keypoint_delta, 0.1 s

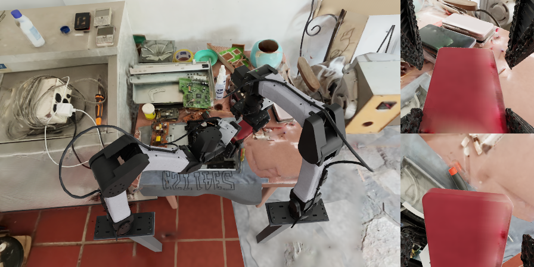R 159 756 506, -1 100 0, 67 1 -74, 86. L 113 768 465, 69 37 62, 66 1 -75, 64. Camera 895, -2 85 53, 100 2 0

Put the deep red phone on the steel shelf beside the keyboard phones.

R546490542493499501514501509 L449462472489496516503496495
